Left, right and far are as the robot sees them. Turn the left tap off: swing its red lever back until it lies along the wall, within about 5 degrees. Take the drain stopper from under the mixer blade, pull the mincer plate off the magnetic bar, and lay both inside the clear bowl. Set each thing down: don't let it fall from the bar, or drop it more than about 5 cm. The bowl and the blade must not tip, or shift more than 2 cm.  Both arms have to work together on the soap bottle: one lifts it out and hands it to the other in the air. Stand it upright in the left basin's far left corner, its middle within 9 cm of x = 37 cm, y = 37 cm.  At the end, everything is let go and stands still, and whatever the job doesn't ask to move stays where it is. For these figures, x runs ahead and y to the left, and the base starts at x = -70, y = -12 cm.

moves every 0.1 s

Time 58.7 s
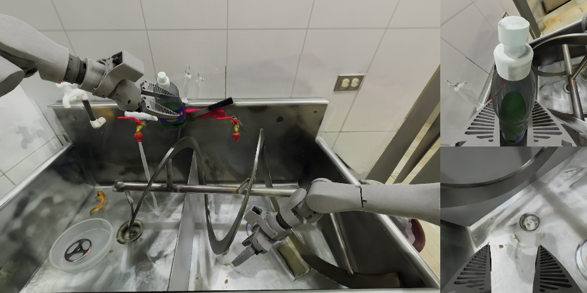C536 R517684331447585499548531582092e612569286 L463556388561556556519558421059e380535265 E500536

R473541531523499497500e481529493
R472528525520500499500e483525492
R474519517516500500500e485521492
R480513510511500500500e488516494
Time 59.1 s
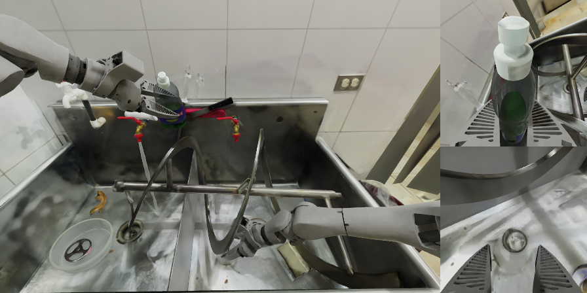C536 R507697343450583525549503587092e606579283 L463556388561556556519558421059e380535265 E500536

R487507505507500500500e492510496
R494502502503500500500e497504498
R498500501
R499500502
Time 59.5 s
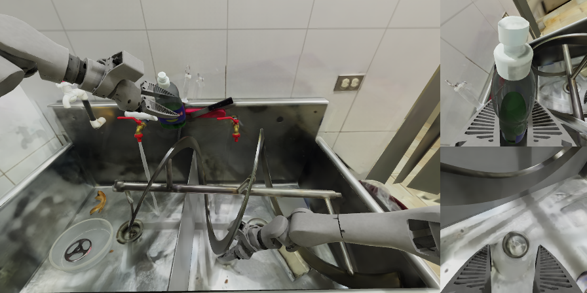C536 R504698344450582528549500587092e604581282 L463556388561556556519558421059e380535265 E500536

R499500502
R500499502
R500499503
R500499502
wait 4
R495507504e493505501
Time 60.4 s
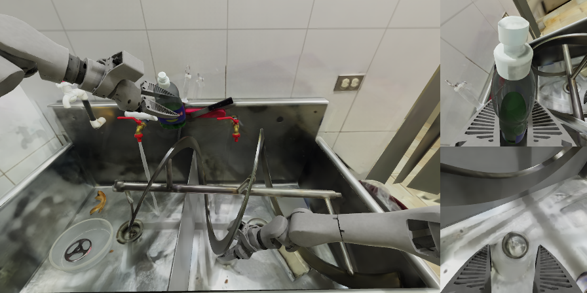C536 R504699345450582528549500587092e603581282 L463556388561556556519558421059e380535265 E500536

R486521509e478514504
R481526506e474516504
R485515500e484509502
R493504496
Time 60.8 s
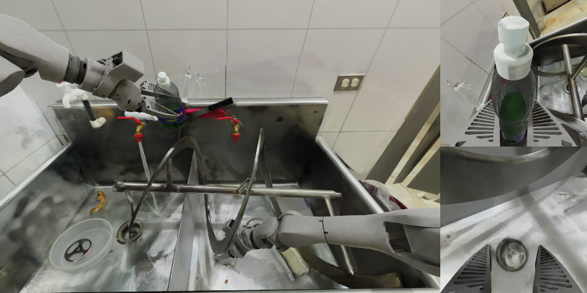C536 R500705348450582529549499587092e596585283 L463556388561556556519558421059e380535265 E500536

R498502495
R499502496
R499502496
R499502496
R500502496
R500501497
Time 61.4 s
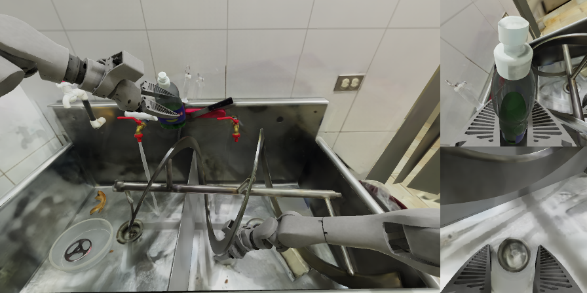C536 R499705347450582529549500587092e596585283 L463556388561556556519558421059e380535265 E500536

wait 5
R500500500
R500501500
R500501500
R500502500
hold
hold
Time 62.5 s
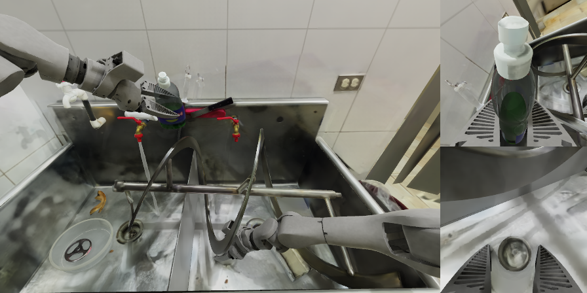C536 R500706347450582528549500587092e596586283 L463556388561556556519558421059e380535265 E500536

R500501500
R500502500
hold
R500500500
hold
R501499500
R501498500
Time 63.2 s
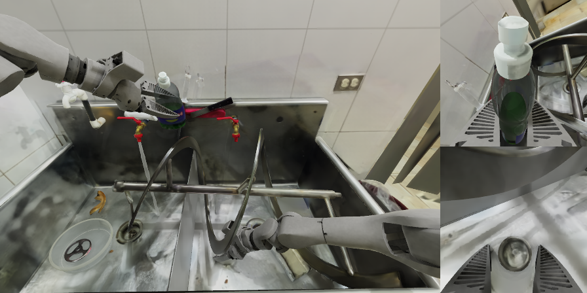C536 R499706347450582528549500587092e596586283 L463556388561556556519558421059e380535265 E500536

hold
R502500501
R502499502
R502499502
R502499502500500500460
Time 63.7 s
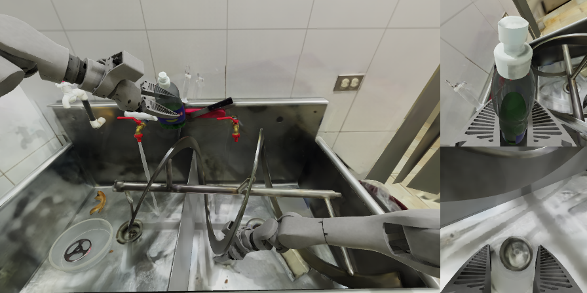C536 R499706346450582528549500587084e596586283 L463556388561556556519558421059e380535265 E500536

R502499502500500500460
R501498502500500500460
R501499502500500500460
R500499501500500500460
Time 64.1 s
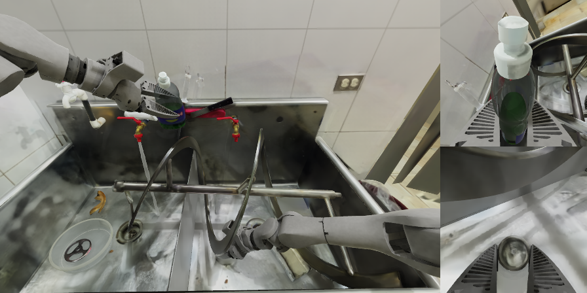C536 R500706347450582528549500587064e596585283 L463556388561556556519558421059e380535265 E500536

R500499500500500500460
R505493498
R510486495
R514483495
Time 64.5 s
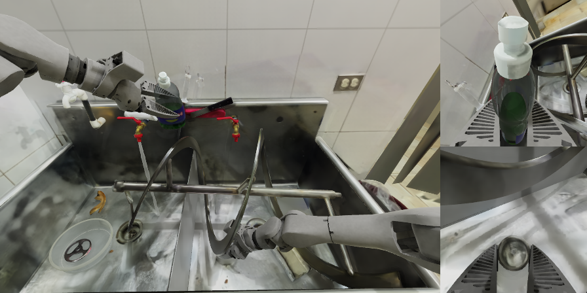C536 R501703346449582528548500588064e599584283 L463556388561556556519558421059e380535265 E500536

R515483495
R510490497
R505497499
hold
